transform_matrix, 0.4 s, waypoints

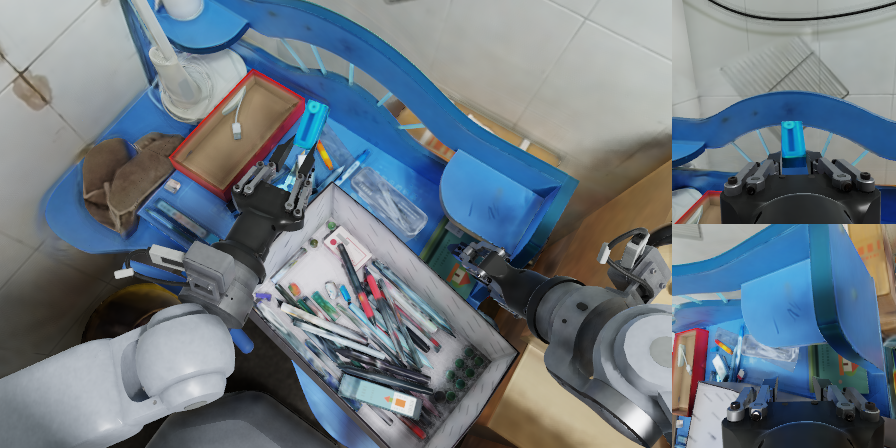R 524 -77 141, 26 52 -82, -4 -84 -54, 40. L 519 169 207, 97 18 -17, 19 -98 0, 26. Camera 289 -29 780, 27 17 -95, 56 -83 1
right matrix: 0.964 -0.042 0.262 0.524 -0.177 -0.838 0.516 -0.077 0.198 -0.544 -0.815 0.141; gripper: 0.040
left matrix: 0.167 0.187 0.968 0.519 0.033 -0.982 0.184 0.169 0.985 0.001 -0.170 0.207; gripper: 0.026

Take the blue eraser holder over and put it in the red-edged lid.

right matrix: 0.964 -0.117 0.239 0.513 -0.235 -0.798 0.555 -0.108 0.126 -0.591 -0.797 0.130
left matrix: 0.168 0.188 0.968 0.519 0.032 -0.982 0.185 0.169 0.985 0.000 -0.171 0.207; gripper: 0.014
